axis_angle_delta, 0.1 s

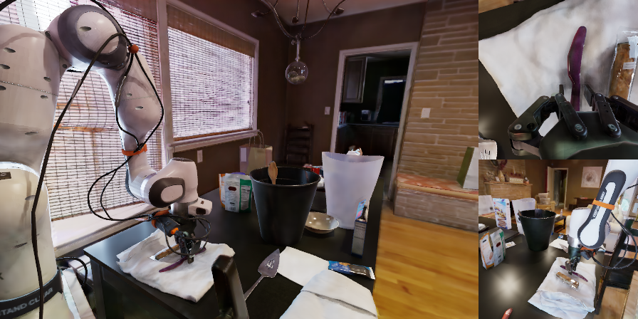R 396 24 31, 0 0 -100, 1 100 0, 41. Camera 12 -601 533, 70 68 -22, 70 -71 1

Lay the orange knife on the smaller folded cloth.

position: 0.0 -0.1 0.3; rotation: 0.09 -0.56 0.83 0.3; gripper: 4.1
